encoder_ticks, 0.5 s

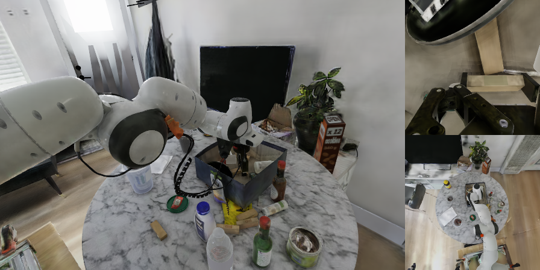R joints -9 77 8 -46 -10 128 48, 792 -79 17, 6 -2 -100, 77 64 4, 75. Camera 158 -406 587, 66 58 -47, 62 -78 -8
1941,2923,2139,1523,1938,3504,2591,75

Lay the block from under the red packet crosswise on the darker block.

1933,2843,2139,1408,1938,3537,2597,34
